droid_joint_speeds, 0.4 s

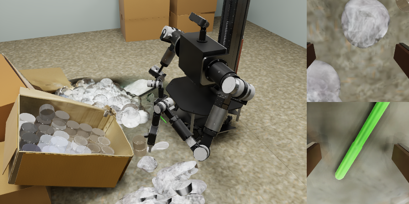R joints 114 -78 -141 -105 27 110 -70, 195 -205 26, 0 0 -100, 80 60 0, 65. L joints -120 -74 139 -118 -33 115 -32, 471 320 229, 12 -7 -99, -51 -86 0, 74. Camera 881 1466 1391, -29 -77 -56, -94 35 0

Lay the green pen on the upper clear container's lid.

[-0.02, 0.01, -0.02, 0.05, -0.02, -0.08, -0.01, 0.39, 0.00, 0.00, 0.00, 0.00, 0.00, 0.00, 0.00, 0.01]
